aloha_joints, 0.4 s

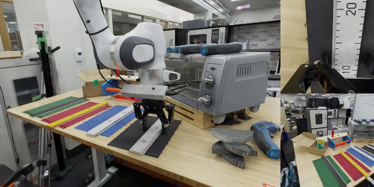R joints -12 16 -4 -138 2 155 -24, 477 -140 10, 0 0 -100, -9 100 -1, 62. Camera -16 -410 305, 81 52 -28, 53 -85 -5
[-0.210, 0.281, -0.067, -2.408, 0.041, 2.704, -0.421, 0.74]

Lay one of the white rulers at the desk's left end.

[-0.213, 0.277, -0.064, -2.409, 0.043, 2.693, -0.423, 0.27]
